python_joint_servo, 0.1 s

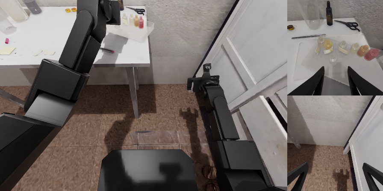R joints -7 10 0 -87 0 0 35, 614 -281 -178, 85 -10 -51, -2 -99 16, 99. L joints 46 -13 -28 88 21 22 -67, 741 144 75, 83 -10 -55, -11 -99 2, 43. Torso joints 140. Base. Camera 217 22 321, 51 0 -86, -1 -100 0
right.servo_j([-0.114, 0.167, -0.005, -1.514, -0.008, 0.007, 0.605])
right.gripper.move(0.099)
left.servo_j([0.800, -0.230, -0.491, 1.528, 0.366, 0.385, -1.176])
left.gripper.move(0.043)
torso.move(0.140)
base.move(0.000, 0.000, 0.000)

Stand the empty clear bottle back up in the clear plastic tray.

left.servo_j([0.800, -0.236, -0.487, 1.536, 0.366, 0.384, -1.174])
left.gripper.move(0.045)
